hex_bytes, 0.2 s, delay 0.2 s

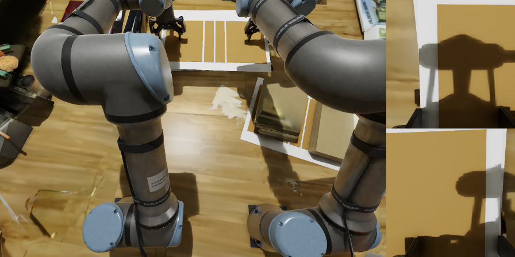R 276 656 661, -5 100 0, 100 5 -6, 88. L -120 654 681, 5 100 0, 100 -5 -4, 88. Camera 753, -2 94 35, 100 3 0

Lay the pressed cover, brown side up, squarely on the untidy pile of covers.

8DA80986E8018068150008E87FD86F800800800000
